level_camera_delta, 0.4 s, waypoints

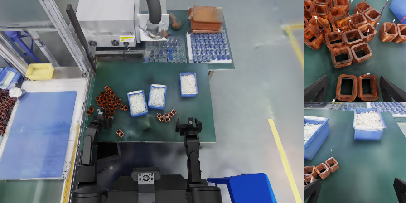R 201 1084 412, -2 39 92, 100 -3 4, 99. L -289 1150 456, 24 68 70, 97 -10 -23, 72. Camera 1175, 0 90 44, 100 0 0

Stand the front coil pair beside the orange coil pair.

R497501500 L502503498499501501492
